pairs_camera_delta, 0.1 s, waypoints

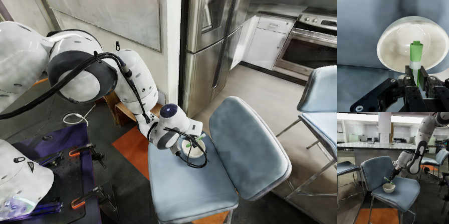R 137 159 874, 39 49 78, -41 -67 62, 16. Camera 849, -2 -71 -71

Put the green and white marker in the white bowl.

position x=+8 y=-9 z=+6 rotation rx=+0.6 ry=+0.0 rz=-2.4 grip=-16
